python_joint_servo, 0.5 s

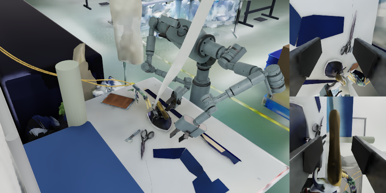R joints -17 116 -21 -72 -56 89 1, 333 197 118, 93 36 2, -3 3 100, 53. L joints -102 17 82 -109 -128 35 -53, 507 498 150, 31 -48 -82, 70 -47 54, 56. Camera 1268 1301 1185, -46 -68 -56, -83 56 0
right.servo_j([-0.293, 2.018, -0.364, -1.258, -0.985, 1.558, 0.019])
right.gripper.move(0.053)
left.servo_j([-1.775, 0.288, 1.425, -1.906, -2.238, 0.607, -0.929])
left.gripper.move(0.056)

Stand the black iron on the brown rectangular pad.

right.servo_j([-0.234, 1.977, -0.280, -1.262, -0.932, 1.490, 0.052])
left.gripper.move(0.055)
